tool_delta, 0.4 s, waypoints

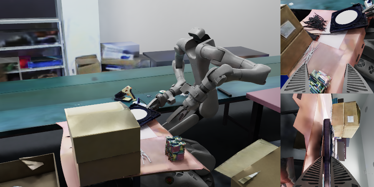R 60 769 1779, -71 22 -67, -16 -98 -15, 21. L 192 650 1353, -57 81 17, 61 27 75, 119. Camera 822, 0 34 94, 100 0 0

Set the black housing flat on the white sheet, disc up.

R501480500516500500519 L474480515486490530499
